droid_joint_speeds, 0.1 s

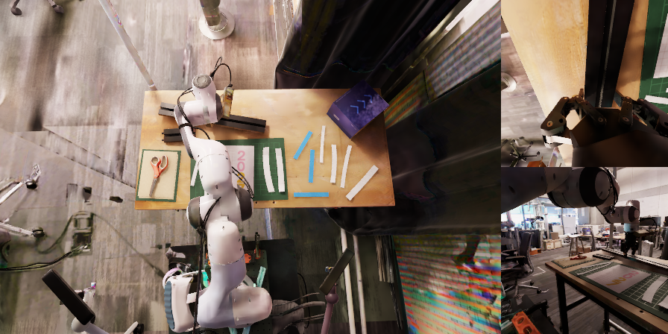R joints 6 63 4 -49 -4 112 -71, 788 109 23, -3 2 -100, -98 17 3, 65. Camera 225 -60 1308, 24 -1 -97, -3 -100 0

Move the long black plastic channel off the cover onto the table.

[-0.01, -0.12, 0.00, -0.28, -0.01, 0.19, 0.01, 0.72]
